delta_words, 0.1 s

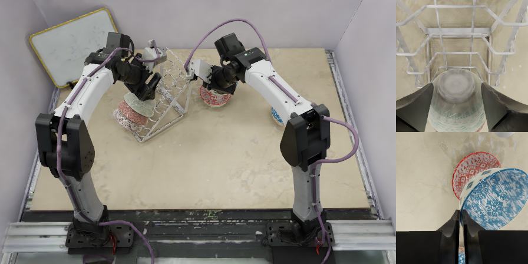R 76 804 604, -40 87 30, 11 -27 95, 2. L -164 797 605, 48 78 40, 62 1 -78, 65. Camera 963, 1 87 48, 100 -1 0

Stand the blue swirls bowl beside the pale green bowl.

R right 3 up 6 near 19 tipnear 3 cw 16 tipleft 1 close 2 L left 14 up 30 near 14 tipaway 0 open 1
